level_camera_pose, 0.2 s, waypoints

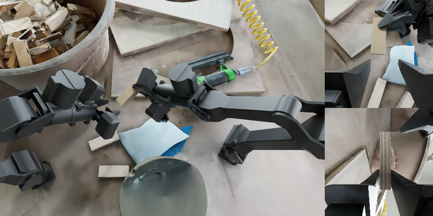R -66 579 311, -85 38 36, -40 -92 3, 14. L -139 561 237, 55 74 40, 71 -16 -68, 51. Camera 715, 2 92 39, 100 -2 0
R484645328415538536460408503014 L465640309555574540571484432051

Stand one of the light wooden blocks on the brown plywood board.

R484646330418543539460410516000 L464641306556575537568485428052
